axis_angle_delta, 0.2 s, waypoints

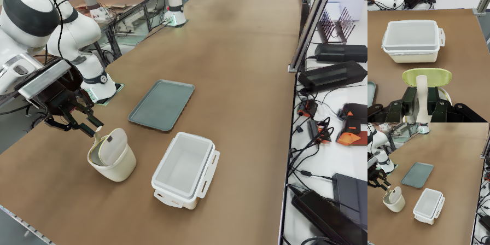R 419 -359 261, 57 0 -82, -1 -100 -1, 16. Camera 843 -535 645, -34 56 -76, 91 41 -11

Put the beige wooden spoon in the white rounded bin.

position: 0.3 -0.5 -2.6; rotation: -0.42 -0.82 0.39 0.2; gripper: 0.0
